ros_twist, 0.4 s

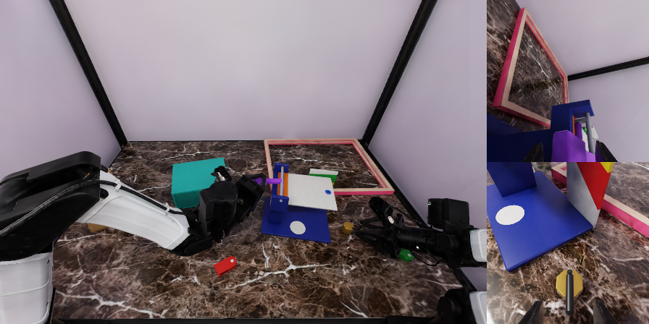R 243 -334 46, 57 63 -53, 74 -67 0, 40. L 320 -39 157, 83 -55 -12, -5 -28 96, 42. Camera -89 1 581, 76 1 -65, 0 -100 -1

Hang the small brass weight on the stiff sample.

right_twist: {linear: {x: 0.000, y: 0.001, z: -0.001}, angular: {x: 0.00, y: 0.01, z: 0.00}}
right_gripper: {position: 0.000}
left_twist: {linear: {x: 0.000, y: 0.000, z: 0.000}, angular: {x: 0.00, y: 0.00, z: 0.00}}
left_gripper: {position: 0.042}
